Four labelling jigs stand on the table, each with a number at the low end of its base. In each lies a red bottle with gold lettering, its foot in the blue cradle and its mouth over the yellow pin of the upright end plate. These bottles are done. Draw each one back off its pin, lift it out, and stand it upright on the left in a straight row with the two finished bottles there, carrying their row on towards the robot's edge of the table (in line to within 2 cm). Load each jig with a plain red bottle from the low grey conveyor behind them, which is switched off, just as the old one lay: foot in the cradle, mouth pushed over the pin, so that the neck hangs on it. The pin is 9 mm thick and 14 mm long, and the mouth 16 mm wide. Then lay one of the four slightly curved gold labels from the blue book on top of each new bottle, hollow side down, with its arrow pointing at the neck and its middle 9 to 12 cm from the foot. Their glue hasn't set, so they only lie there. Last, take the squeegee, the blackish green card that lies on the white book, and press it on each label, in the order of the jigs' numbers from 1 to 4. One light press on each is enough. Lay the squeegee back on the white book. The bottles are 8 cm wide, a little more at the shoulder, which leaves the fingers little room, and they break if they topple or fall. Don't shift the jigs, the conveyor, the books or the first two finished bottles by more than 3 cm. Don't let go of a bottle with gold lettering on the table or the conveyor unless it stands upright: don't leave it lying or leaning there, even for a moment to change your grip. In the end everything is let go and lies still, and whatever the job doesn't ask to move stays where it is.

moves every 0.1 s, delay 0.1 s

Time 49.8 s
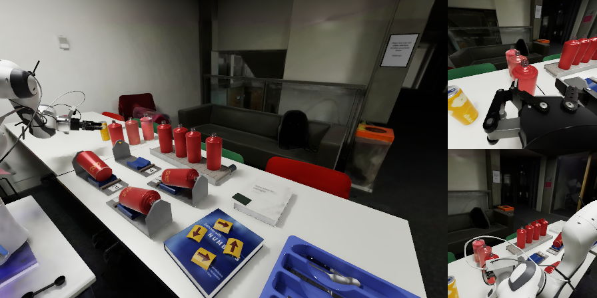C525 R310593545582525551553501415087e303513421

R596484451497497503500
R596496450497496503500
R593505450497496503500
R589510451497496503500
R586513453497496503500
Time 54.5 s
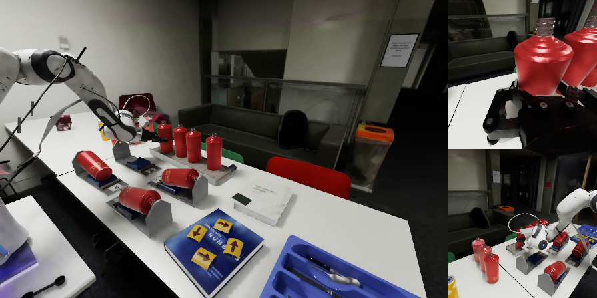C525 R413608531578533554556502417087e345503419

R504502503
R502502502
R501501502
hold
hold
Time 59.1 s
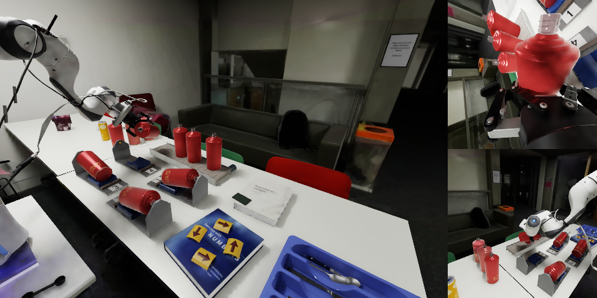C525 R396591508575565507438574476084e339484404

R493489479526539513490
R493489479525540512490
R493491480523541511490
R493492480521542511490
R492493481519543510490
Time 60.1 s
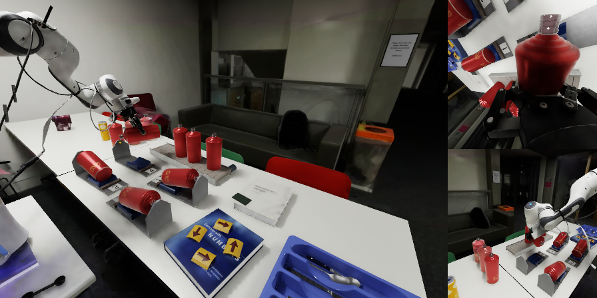C525 R390594498545588487453536581084e341482401

R493496481514546510490
R492496481514546510490
R492497481514545510490
R491499481514543509490
R489507482513540509490
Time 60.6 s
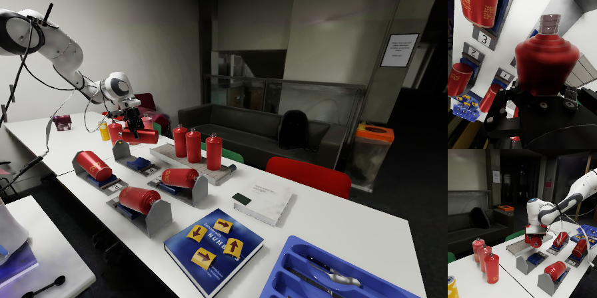C525 R387596495525596485498516599084e343481400

R487513483512537508490
R484522486510532507490
R482528489508528506490
R480535494506523505490
R479541498504518504490
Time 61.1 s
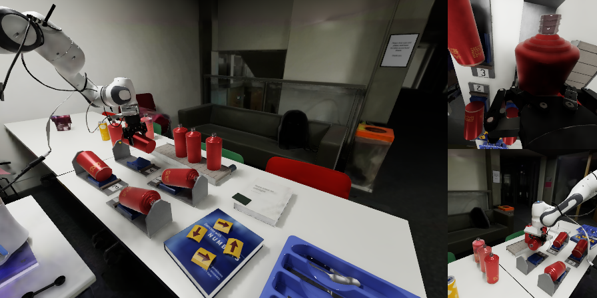C525 R383605492510599494543501590084e345481399

R479540503502513503490
R478538506501509503490
R480527506500506502490
R483517506500504501490
R489506505
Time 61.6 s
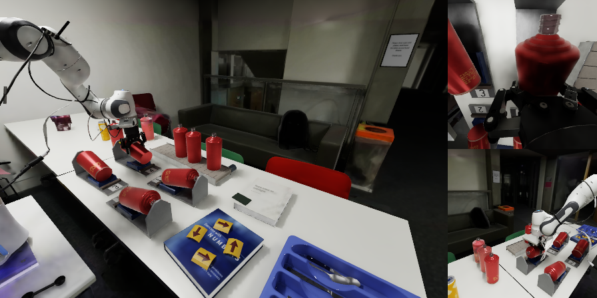C525 R377619493506600496554500584084e346485404

R493499504
R495496503
R496496502
R496497501
R496498499
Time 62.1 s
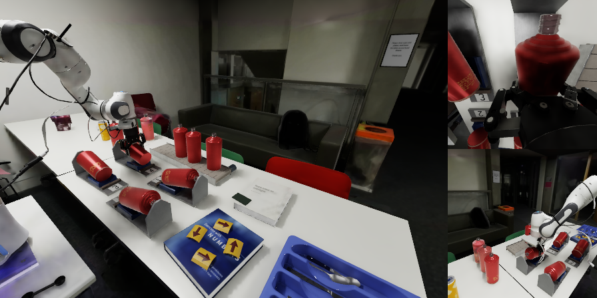C525 R376621495506600497556499583084e345486405

R496499498
R498499497
R499499497
R500499498
hold
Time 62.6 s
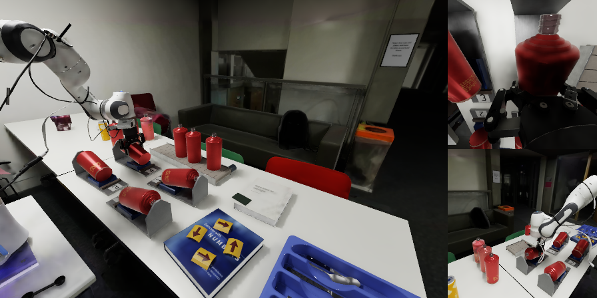C525 R375620495505600496556500583084e345486405

hold
hold
R498501501
R497503501
R495505502
R494507503
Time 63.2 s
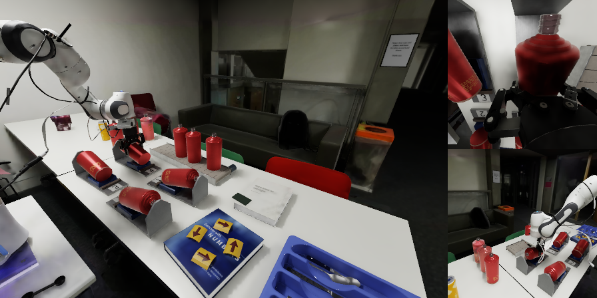C525 R374620495505600496556500583084e345486405

R495508503
R494509504
R494509506
R494507507
R495506508
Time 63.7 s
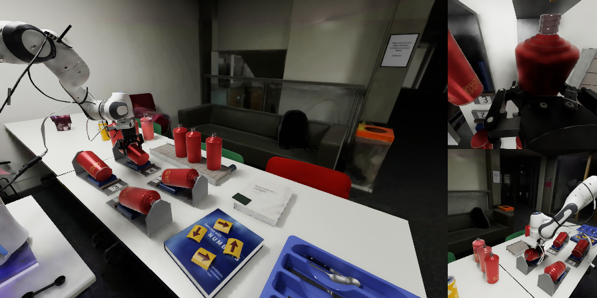C525 R372621495505600495556501583084e345487406

R497506507
R499505505
R500505504
R500505503
R500505503
R500505503
R501504503
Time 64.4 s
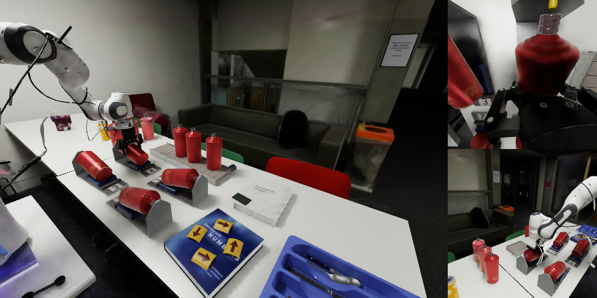C525 R371622497505600496556501583084e344487407

R501503503
R501502502
hold
hold
hold
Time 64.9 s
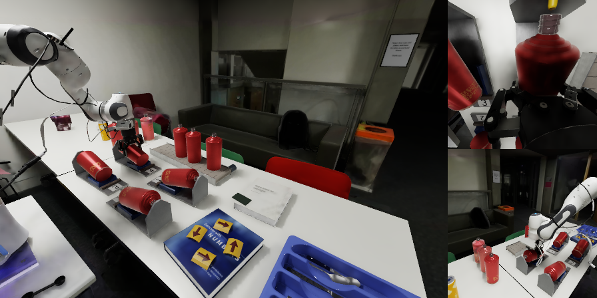C525 R371623497505600495556501583084e344488408

hold
R500499501
R499499501
R498498502
R496498503
R495498504
R494498504
R494499503
R494500503
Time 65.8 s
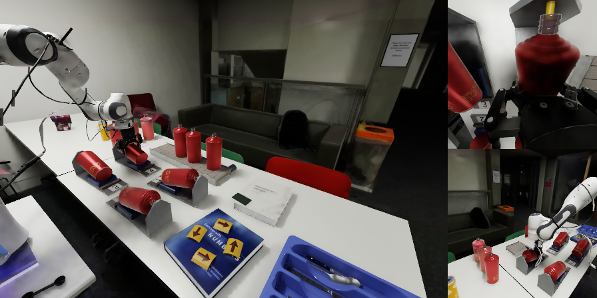C525 R369623499505600496556500583084e344488408

R497501502
R499502501
R500503500
R501504500
R501503500
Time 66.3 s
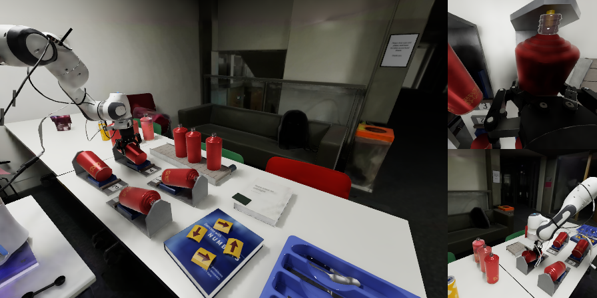C525 R368623500505600497556500583084e343489408

R501502500
hold
hold
hold
R501500500500500501514
hold
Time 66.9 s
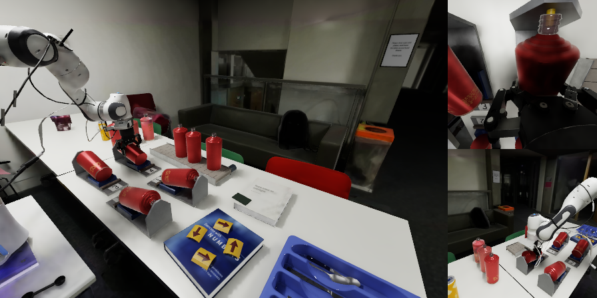C525 R368623500505600496556500583084e343489409

hold
hold
R500501497
R500501497
R500501497
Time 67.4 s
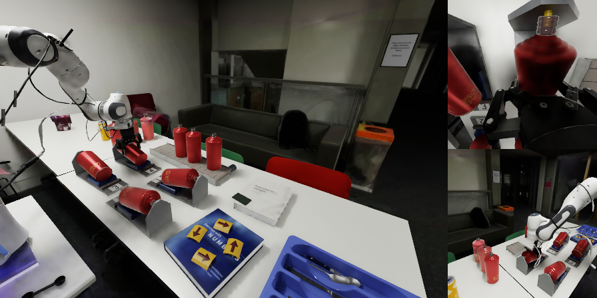C525 R368623500505600497556500583087e343489409

R500501497
R499501497
R499501497
R498496498
R497490498
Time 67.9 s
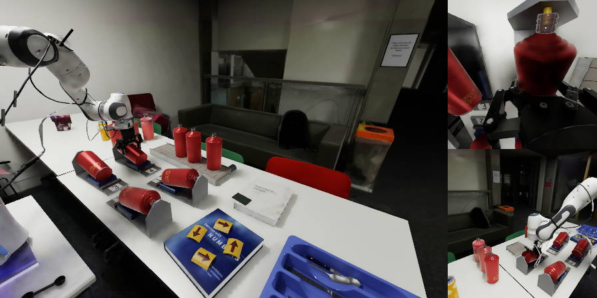C525 R368623500505600497557500582087e343489409

R496472499
R495454500
R492435498
R490424496
R481429482
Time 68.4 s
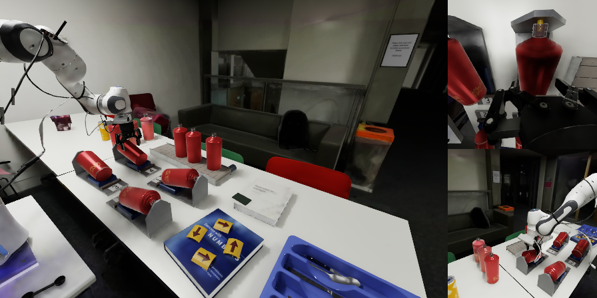C525 R368615500504600496556501583087e343486406

R473439469
R460460447500499500500
R450476429
R444489417500500499500
R443495412501500499500
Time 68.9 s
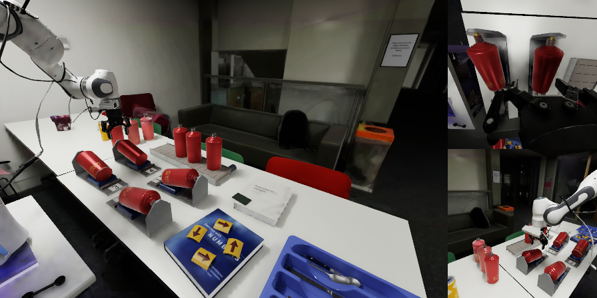C525 R356595489503600495554503584087e336473389

R450503420503501499500
R457510429504501499500
R470519445505502499500
R479526459504502499500
R488525475504502499500
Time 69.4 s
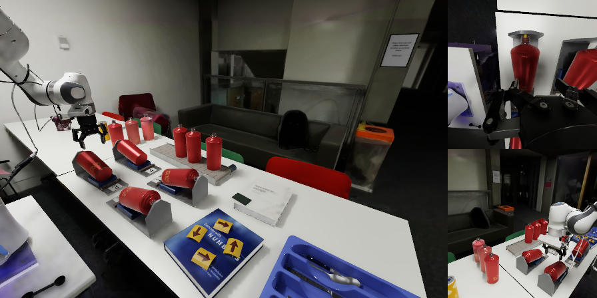C525 R338599465503600494552503585087e330466373

R494522487504502500500
R496512496504502499500
R497506501503502499500
R497502503503502499500
R498501504503502499500
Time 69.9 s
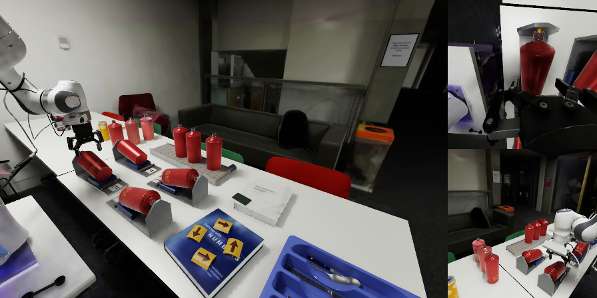C525 R337606459503600495553503585087e330465372

R498501504503502499500
R498501503502502499500
R498501502
R498501501
hold
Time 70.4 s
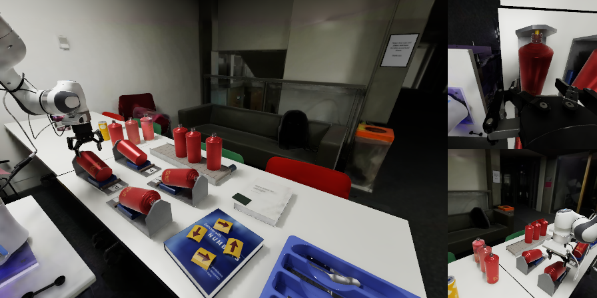C525 R336606460503600496554501584087e330465372

hold
hold
hold
hold
R502503500
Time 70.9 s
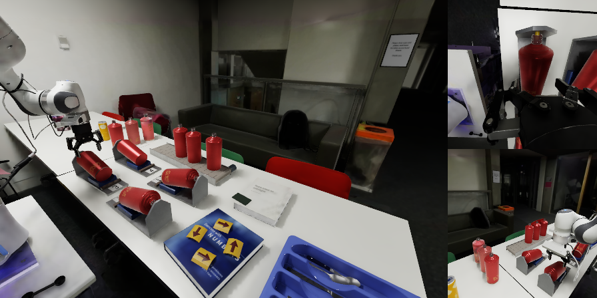C525 R336606460504600497554501584087e329465372

R502507500
R502517499
R502525499
R503529499
R503529499
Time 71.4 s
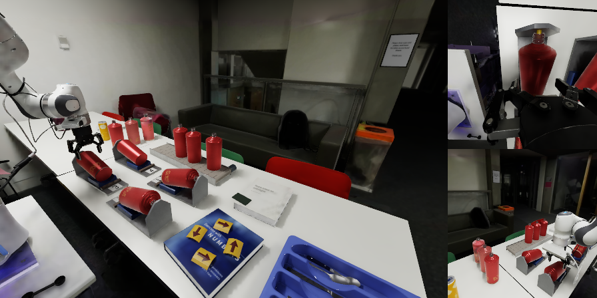C525 R336610460504600497554500584087e330466375

R503525500
R503521501
R503517501
R502514502
R502514502
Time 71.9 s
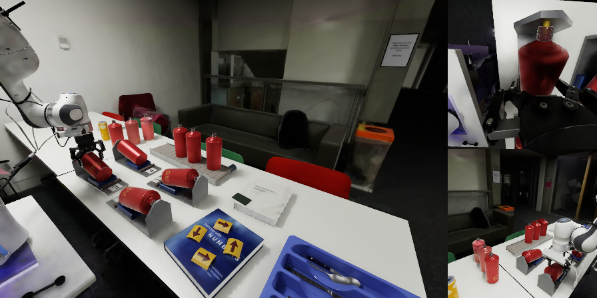C525 R336618459504600497554501584087e331469382

R502514501
R502513501
R501511501
R501507501
R501504502
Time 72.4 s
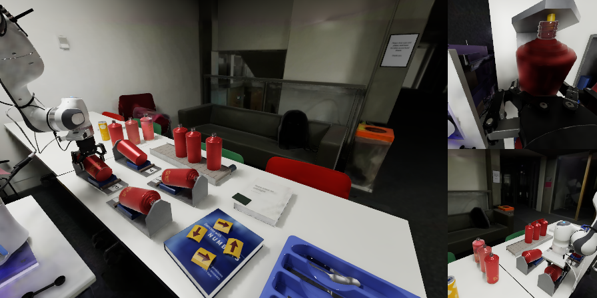C525 R336623459504600497554500584087e332471386

R501502502
R501501502
R501501502
R501501502
R501501502
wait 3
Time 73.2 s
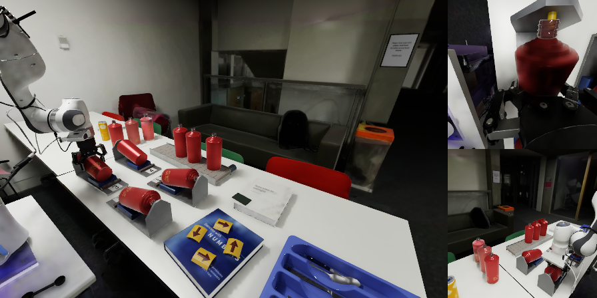C525 R337624459504600497554500584087e332471387

hold
hold
hold
hold
R500499499500500500460
R500499499500500500460
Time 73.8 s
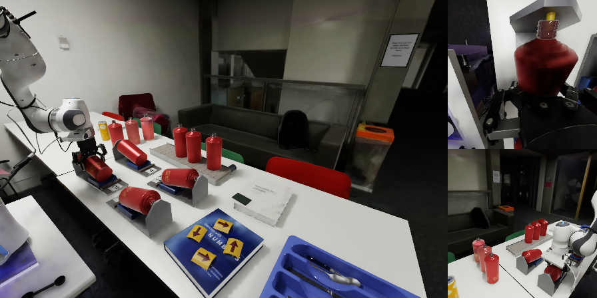C525 R337624460504600497554501584086e332471387

R500499500501500500460
R500499499501500500460
R500499499501500500460
R500499499501500500460
hold
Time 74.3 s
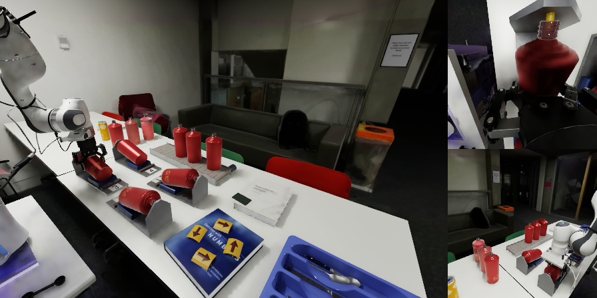C525 R337624460504600497554501584084e332471387

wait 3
R502499498
R504498497
R509497494
R514497491
R517495489
R519494489
R516491490
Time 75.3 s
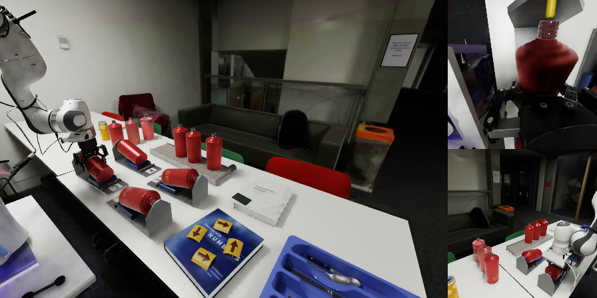C525 R340624458504600497555500583084e333471386

R512488492
R509479494
R508469496
R510447496500491500490
R511429493498485499490
